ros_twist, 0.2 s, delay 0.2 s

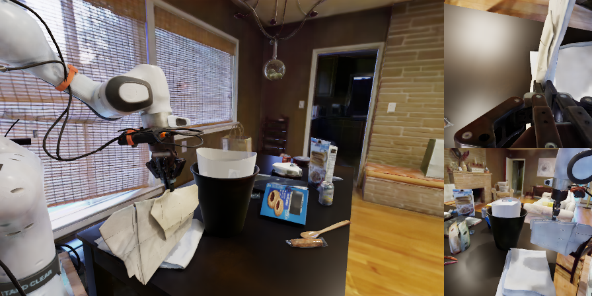R 327 -67 286, 4 -17 -98, -36 92 -17, 9. Camera -2 -594 538, 71 68 -21, 69 -72 1

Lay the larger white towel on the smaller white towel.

twist: {linear: {x: 0.032, y: 0.097, z: -0.027}, angular: {x: -0.04, y: -0.01, z: -0.03}}
gripper: {position: 0.000}
